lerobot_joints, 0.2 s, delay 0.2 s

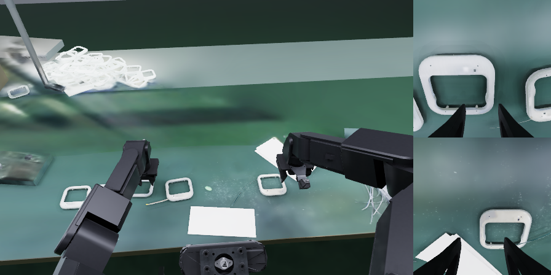R joints -82 35 112 -66 70 28 -59, 542 -285 82, 0 0 -100, 0 100 0, 49. L joints 52 -11 -36 45 35 11 -86, 594 193 43, 4 -2 -100, -7 -100 2, 37. Camera -46 25 858, 72 -5 -69, -7 -100 -1
{"right_j1.pos": -81.8, "right_j2.pos": 34.9, "right_j3.pos": 112.0, "right_j4.pos": -66.1, "right_j5.pos": 69.9, "right_j6.pos": 27.8, "right_j7.pos": -59.3, "right_grip.pos": 49, "left_j1.pos": 51.8, "left_j2.pos": -11.0, "left_j3.pos": -35.7, "left_j4.pos": 44.7, "left_j5.pos": 35.3, "left_j6.pos": 11.3, "left_j7.pos": -86.0, "left_grip.pos": 37}

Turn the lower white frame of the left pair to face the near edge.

{"right_j1.pos": -81.8, "right_j2.pos": 34.9, "right_j3.pos": 112.0, "right_j4.pos": -66.1, "right_j5.pos": 69.9, "right_j6.pos": 27.8, "right_j7.pos": -59.3, "right_grip.pos": 50, "left_j1.pos": 54.6, "left_j2.pos": -9.0, "left_j3.pos": -40.3, "left_j4.pos": 38.8, "left_j5.pos": 38.1, "left_j6.pos": 11.5, "left_j7.pos": -85.0, "left_grip.pos": 39}
